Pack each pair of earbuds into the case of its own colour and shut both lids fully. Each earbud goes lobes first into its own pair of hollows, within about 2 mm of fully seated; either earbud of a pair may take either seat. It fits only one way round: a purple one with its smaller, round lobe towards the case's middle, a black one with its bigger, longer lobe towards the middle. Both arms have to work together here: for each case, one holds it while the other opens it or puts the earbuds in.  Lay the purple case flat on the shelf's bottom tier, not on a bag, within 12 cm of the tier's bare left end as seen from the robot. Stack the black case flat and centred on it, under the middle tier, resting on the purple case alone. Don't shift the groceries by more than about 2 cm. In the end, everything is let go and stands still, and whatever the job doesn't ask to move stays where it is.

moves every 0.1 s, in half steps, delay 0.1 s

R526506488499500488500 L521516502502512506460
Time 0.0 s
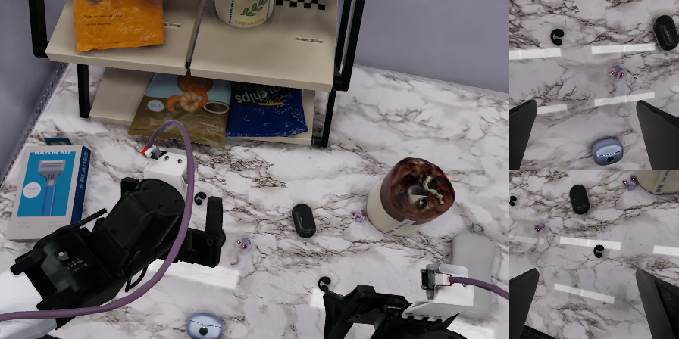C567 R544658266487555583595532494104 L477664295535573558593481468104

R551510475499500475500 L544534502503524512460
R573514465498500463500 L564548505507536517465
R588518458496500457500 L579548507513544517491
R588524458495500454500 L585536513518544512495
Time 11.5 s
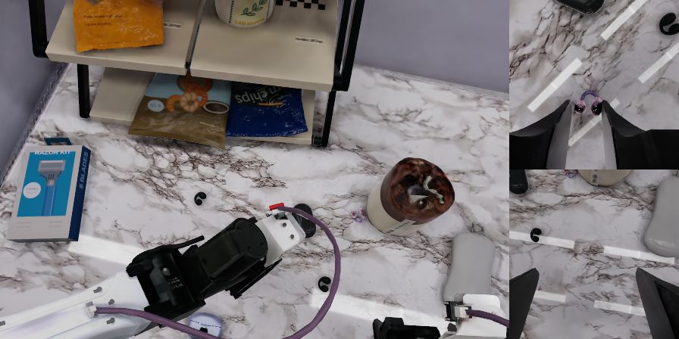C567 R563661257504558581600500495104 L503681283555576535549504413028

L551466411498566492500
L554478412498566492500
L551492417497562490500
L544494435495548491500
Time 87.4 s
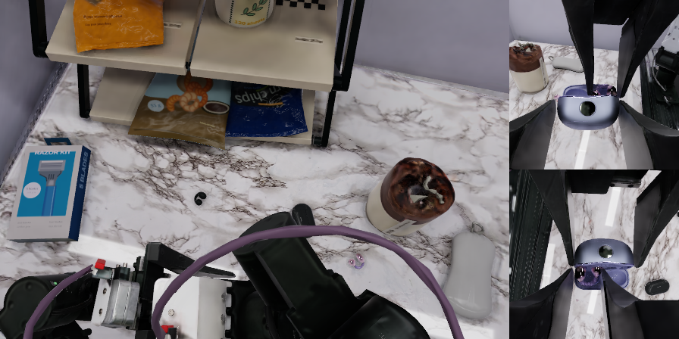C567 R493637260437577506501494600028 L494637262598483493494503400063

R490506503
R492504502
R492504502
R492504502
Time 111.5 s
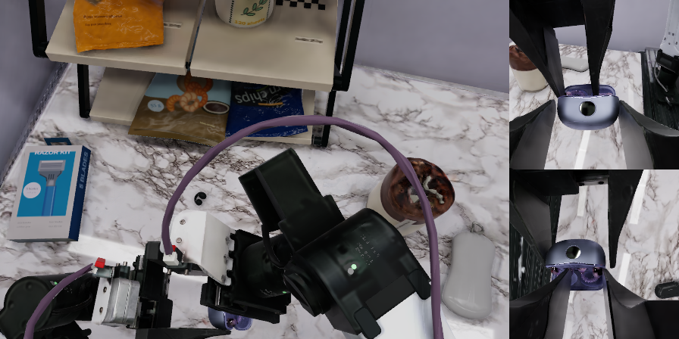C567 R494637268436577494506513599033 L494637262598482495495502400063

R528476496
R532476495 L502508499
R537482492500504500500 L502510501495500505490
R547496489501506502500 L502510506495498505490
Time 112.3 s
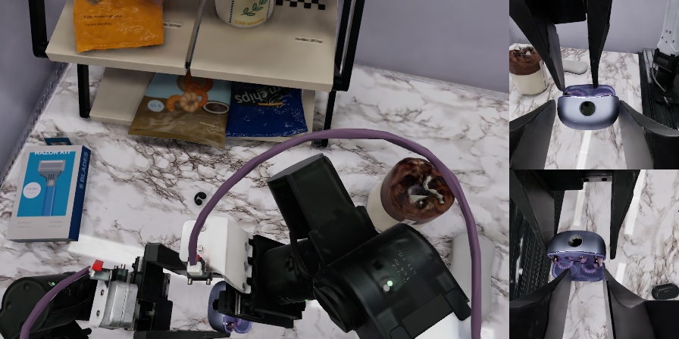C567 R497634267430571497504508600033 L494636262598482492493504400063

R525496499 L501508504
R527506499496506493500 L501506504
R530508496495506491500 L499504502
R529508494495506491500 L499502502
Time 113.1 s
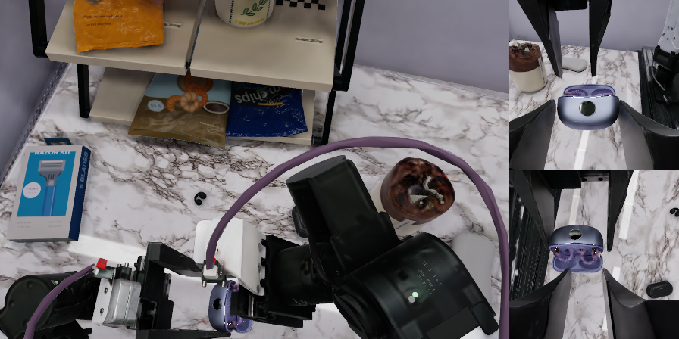C567 R499633267429570499505506600033 L494637262598483493493502400063

R508502498
hold
hold
R499502504
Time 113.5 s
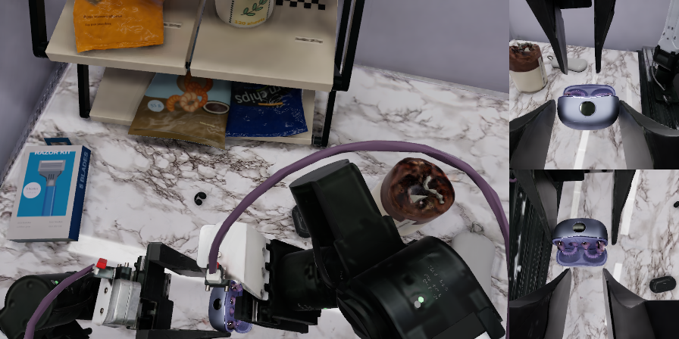C567 R500633266430572499505506600033 L494637262598483493493502400063

R497500503
R497500503
R497500503
R497500503
R497500503
R497500503
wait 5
R505510495500500508495
R513518486502500514495
R517528479501500518490
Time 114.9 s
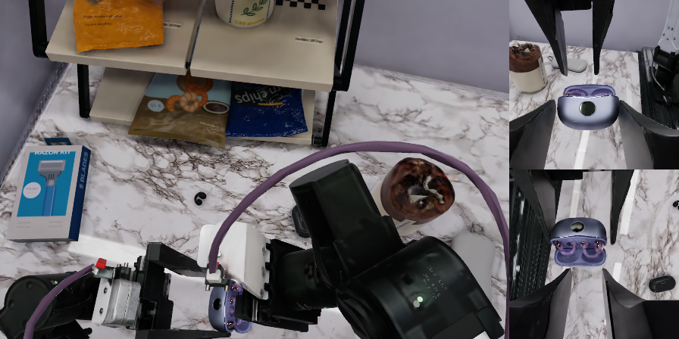C567 R501635266430572499506507600030 L494637262598483493493503400063

R516516477507500523492
R502506487511498524494
R496508493510496520500
R487512499507494517500
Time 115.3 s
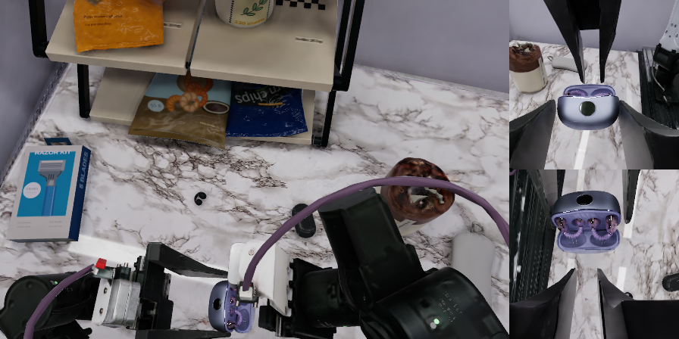C567 R505641262427568501508507599021 L494637262598483493493502400063

R482518501505494511500
R477512500503496510500
R473506499503496510500
R470494498502498508500
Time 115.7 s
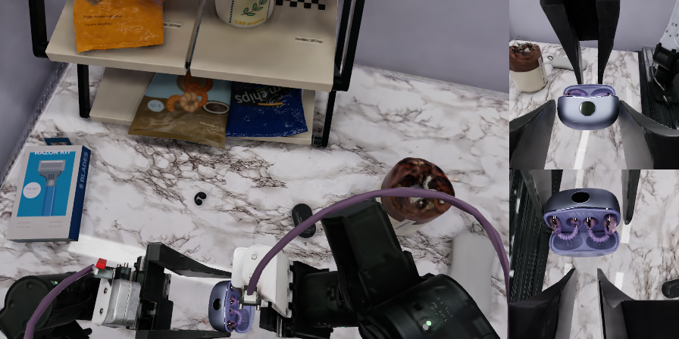C567 R504644263425566502507505600021 L494637262598483493493502400063

R467486495500498506500
R469480492497498505500
R474474495
R477468500
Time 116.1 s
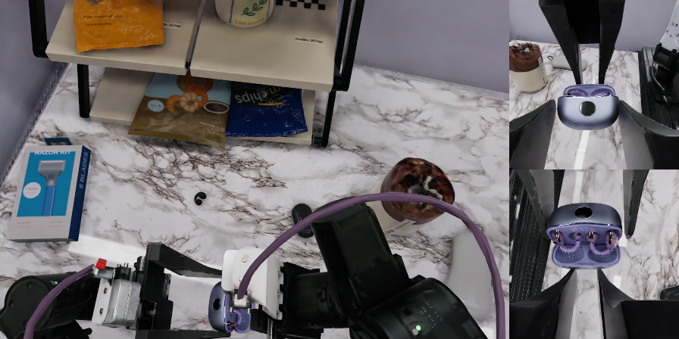C567 R501644263424565502506504600021 L494637262598483493493503400063

R475464501
R473462499499498504500 L502504499
R471462500500496506500 L502506499
R471460500500496508500 L502506499
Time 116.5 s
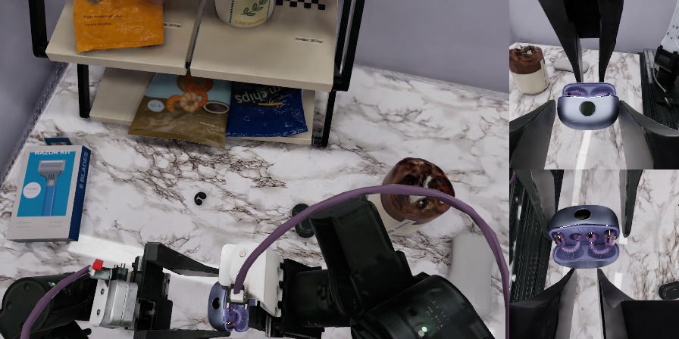C567 R501640263425566503508505600021 L494636262598482493494503400063

R473462499500496508500 L502506499
R489466497498496507500 L501504498
R505470495495496504500
R507480490492496502500
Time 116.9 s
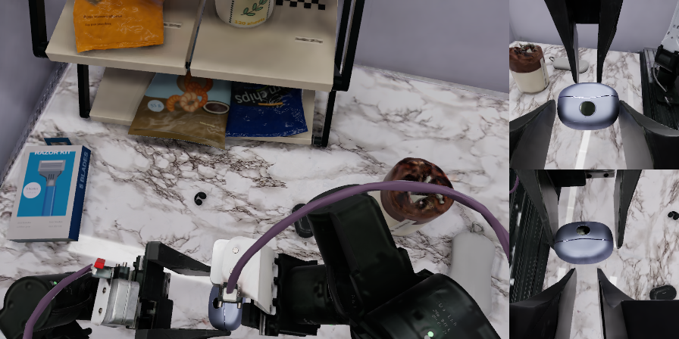C567 R499635265423564505507501600021 L494637262598482494494503400063

R504490486490496503500
R502500487490496503500
R499500488492496502500
R497500490492496502500
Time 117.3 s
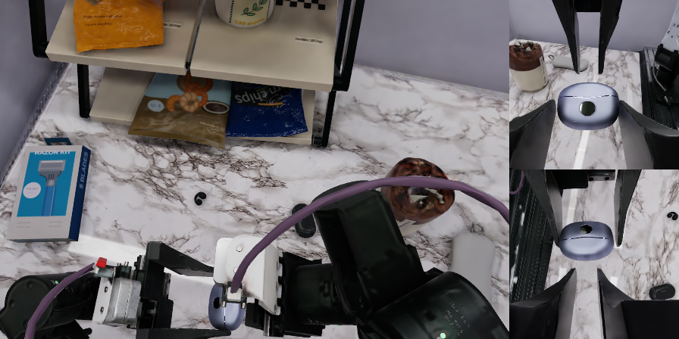C567 R500633264423564504507502600021 L494638262598483494494502400063

R497500490492498502500
R498500492494498502500
R497498497
R498496499
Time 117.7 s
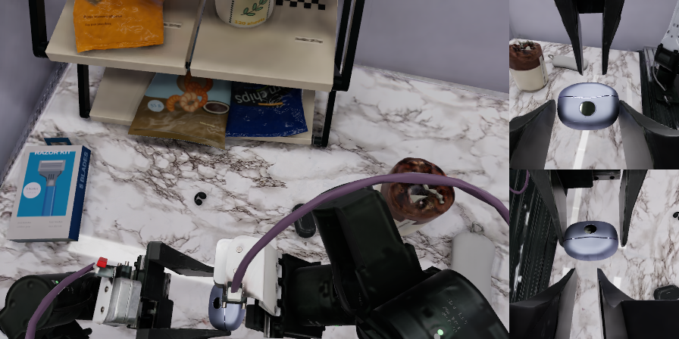C567 R500633263423564501506505600021 L494638262598483494494502400063

hold
hold
hold
hold
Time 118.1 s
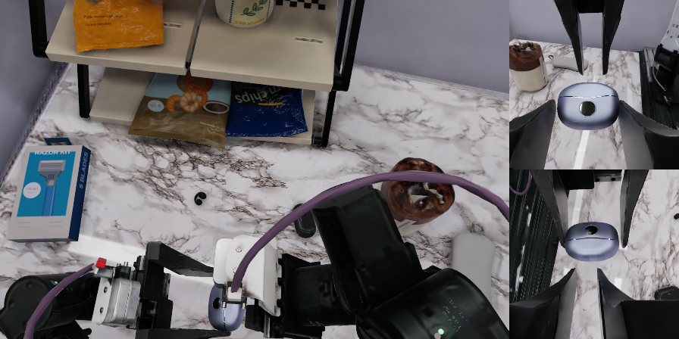C567 R500633263423563501505505600021 L494637262598483494494502400063

R523486500 L482510524501486502490
R546470500 L466520547502474506490
R555464497 L457526554502470508490
R540476493 L450540566499464511490
R517496485498494499500 L449552571496460514490
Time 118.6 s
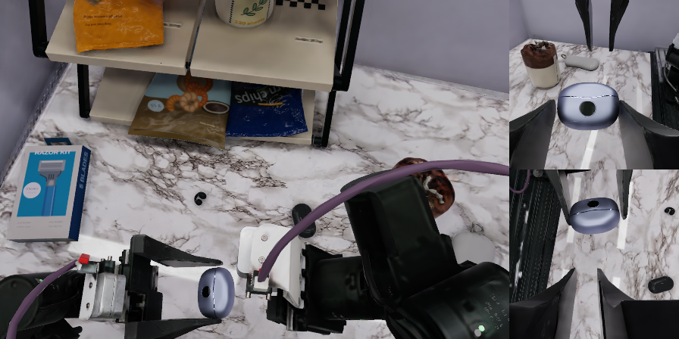C567 R506628265422563504508504600021 L489637267599483502502504400063

R503506482496494499500 L453554568494462514490
R501504487 L449554571493460512490
R500504492 L446552574493458512490
R500504494 L451550568493460512490
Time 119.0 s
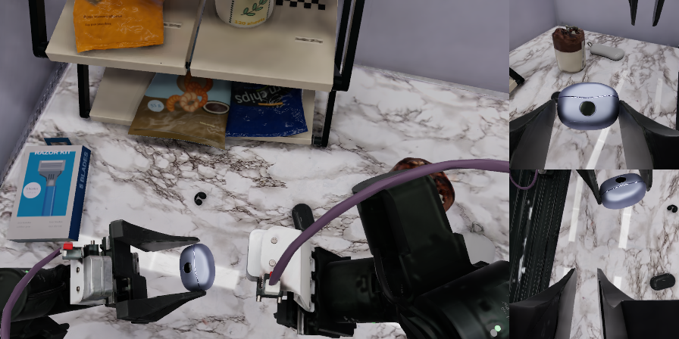C567 R507628264422563502507505600021 L482641276597487519519504402063

R501504496 L447550569493460512490
R499504496 L446550572495458512490
R499504496 L446550567495460512490
R499504498 L445550570495458512490
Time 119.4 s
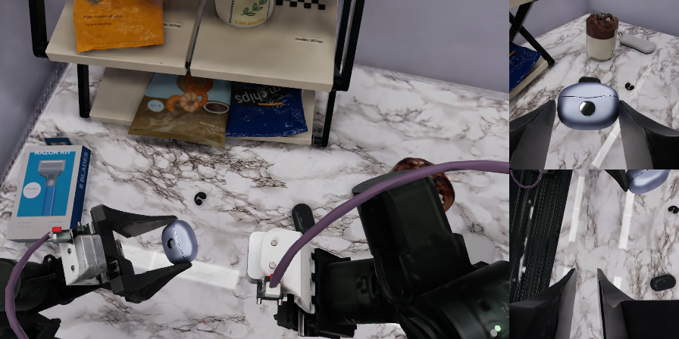C567 R507628263422563501506505600021 L474646287592492539539503408063

R499504498 L444550572493458510490
R501504498 L447550569493460510490
R499504498 L441552571493458510490
L439546571494458510490
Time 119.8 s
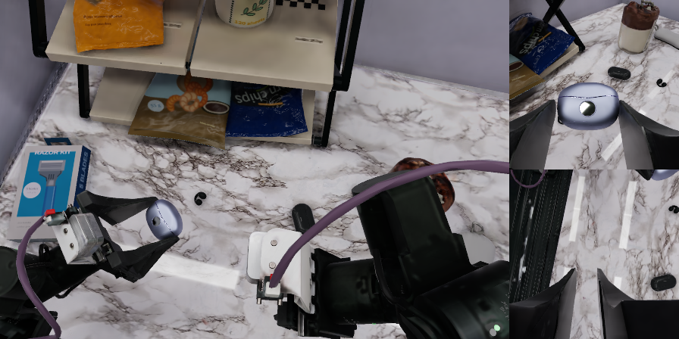C567 R507628263422563501506505600021 L468651295585498553553502415063

L442538566498460509490
L441532571500458508490
L440524573502458508490
L443516570506460507490
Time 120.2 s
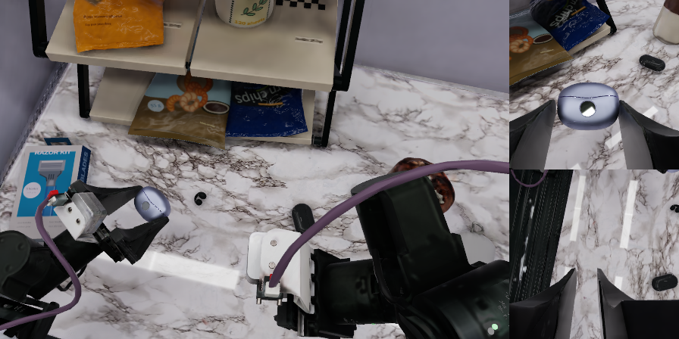C567 R507628263422563501506506600021 L460660305573507568569499427063

L438510576506458507490
L438500582510456506490
L444490580512460505490
L439488586512458505490
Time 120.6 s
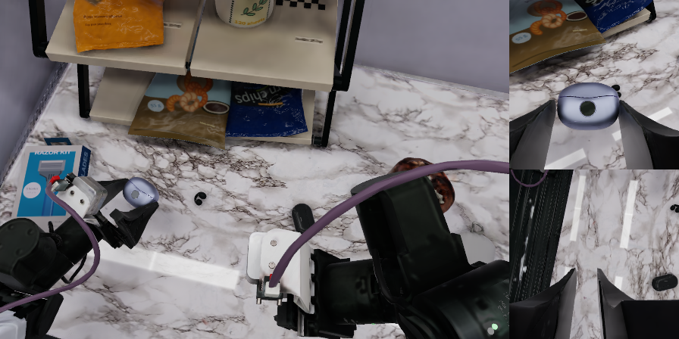C567 R507628263422563501506506600021 L453667312560514579580498440063

L438488588512456505490
L441486583512460505490
L437492585510458506490
L438490580510458506490
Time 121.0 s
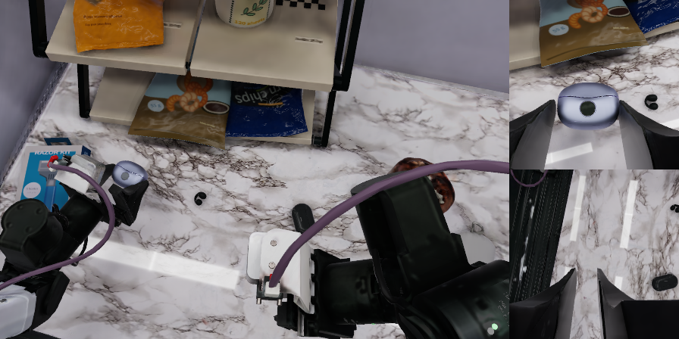C567 R507628263422563501506506600021 L445672323543519588590500456063

L439490580510460506490
L452484559511468503490
L457482552511472501490
L461480546513476501490
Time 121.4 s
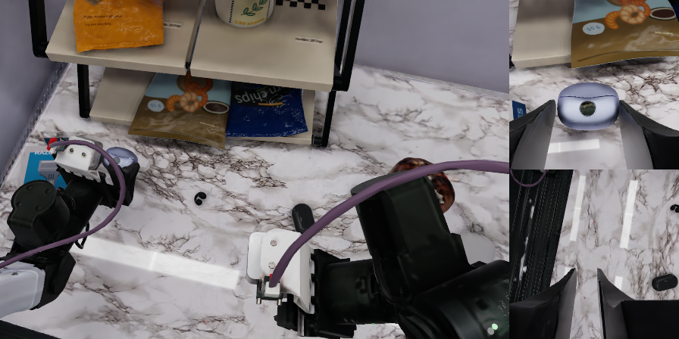C567 R507628263422563501506506600021 L440674330530522593595502469063

L464480548513476501490
L467480545510478499490
L470478540510482499490
L473476537512484499490
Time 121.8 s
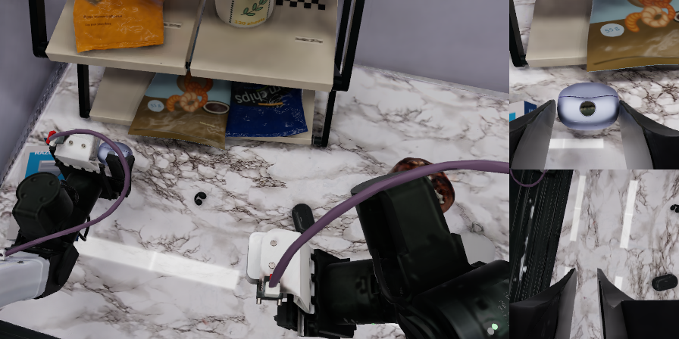C567 R507628263422563501506506600021 L436676334523523595597504476063

L474484532510484499490
L475488530508484498490
L478484531508484498490
L480476531510486497490
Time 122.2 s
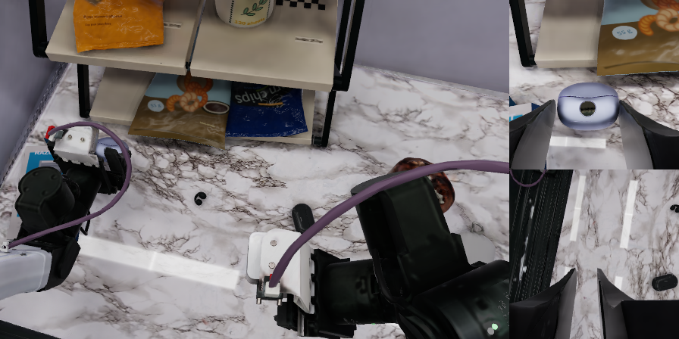C567 R507628263422563501506506600021 L434677337518523596598504481063

L484478523510490497490
L486484516508492498490
L487488514508494498490
L487486514508494498490
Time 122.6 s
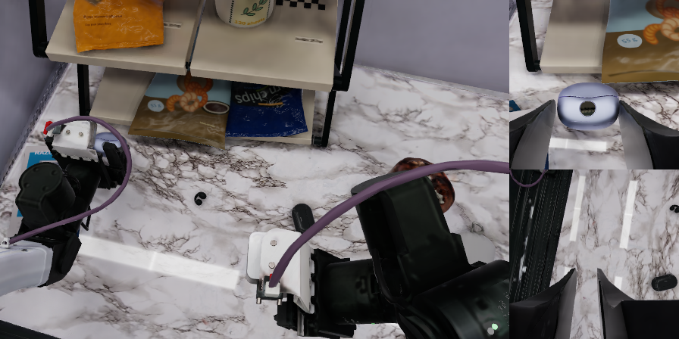C567 R507628263422563501506506600021 L433675339515522596598504483063

L487486514508494498490
L489482513508494498490
L495480512508496498490
L498484509506498498490
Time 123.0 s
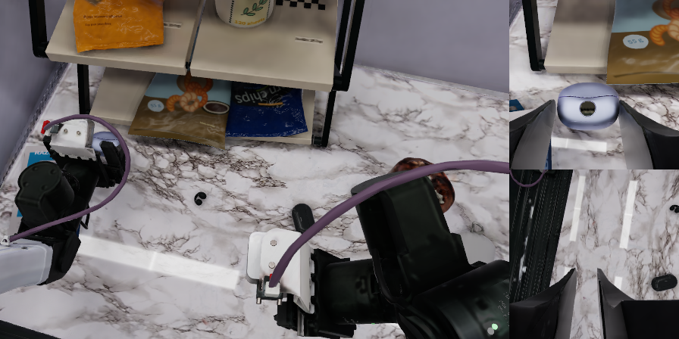C567 R507628263422563501506506600021 L432675340513521597599504486063

L501490502
L500498500
hold
hold
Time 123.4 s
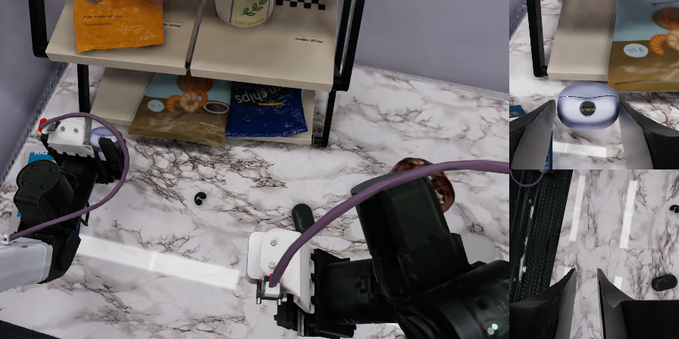C567 R507628263422563501506506600021 L432674341513519597599504486063

L497504520
L494506539
L492508559
L493514562
L496516559
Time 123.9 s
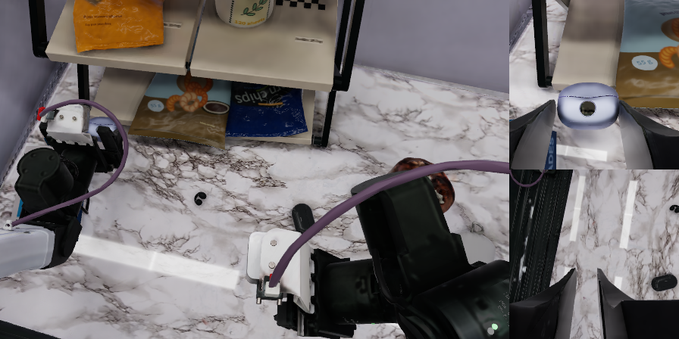C567 R507628263422563501506506600021 L430673347510518598599504489063

L501518556496508501490
L504522551494508502490
L504526545494508502490
L507530538492508502490
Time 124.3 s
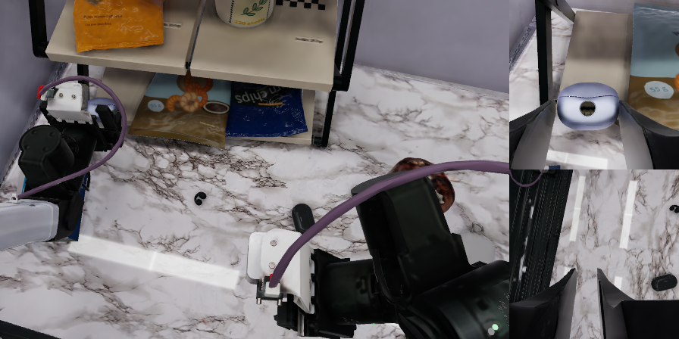C567 R507628263422563501506505600021 L428673358510515598599503490063

L507534531490508503490
L509530516490506503490
L510530514490506503490
L512530511490506503490
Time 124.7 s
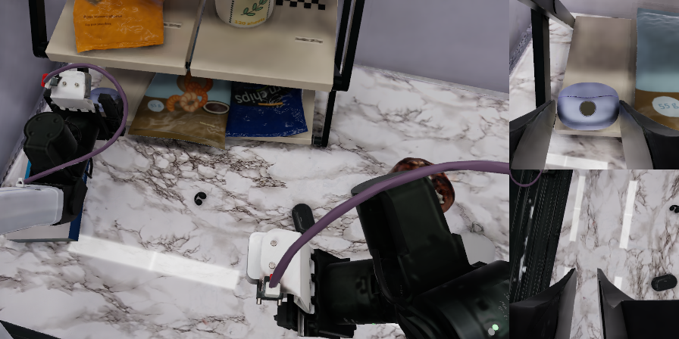C567 R507628263422563501506505600021 L428675363510515598599503489063

L511530509490506503490
L510532507490506503490
L510534506490506503490
L509532504490506503490
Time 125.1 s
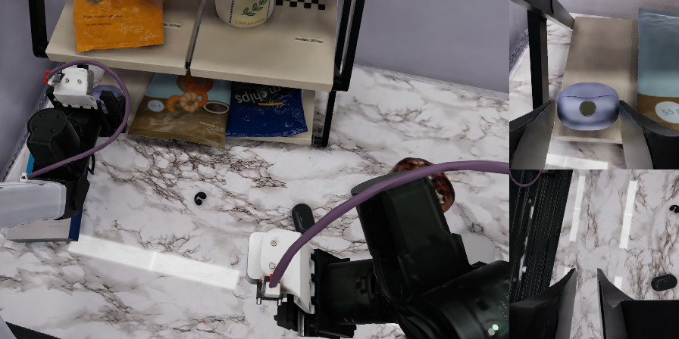C567 R507628263422563501506505600021 L428676366510515598599503489063

L511532501490506503490
L510530499492506502490
L510530499492506502490
L510530499492506502490
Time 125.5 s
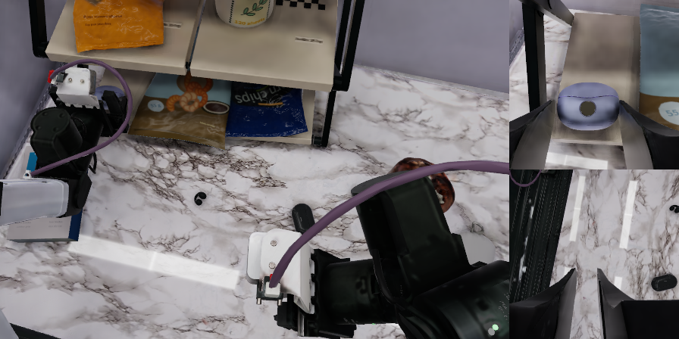C567 R507628263422563501506505600021 L428678367510517598599503489063

L510522497494506502490
L510516497497506503490
L510510497497506503490
L510510497497506503490
